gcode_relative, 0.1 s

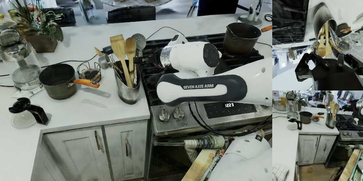R 497 -152 246, 84 -15 -53, 32 91 25, 77. Camera 59 396 768, 46 -53 -71, -76 -65 -1

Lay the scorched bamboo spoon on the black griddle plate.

G91 G1 X8.5 Y-0.9 Z-7.9 A0.0 B0.0 C0.0 S36.3
